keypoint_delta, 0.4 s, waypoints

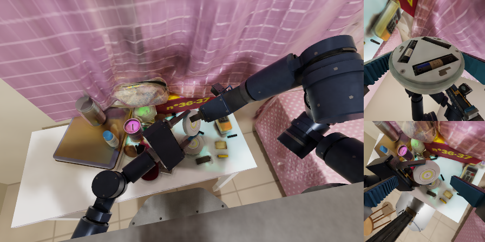R 69 432 279, -47 85 22, 75 26 61, 92. L 32 526 292, 75 -3 67, -37 -85 38, 91. Base. Head -10 60. Camera 701, 0 87 50, 100 0 0

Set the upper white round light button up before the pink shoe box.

R491524501497500498503502503 L502491502469528521513422491 B500500500 E500496
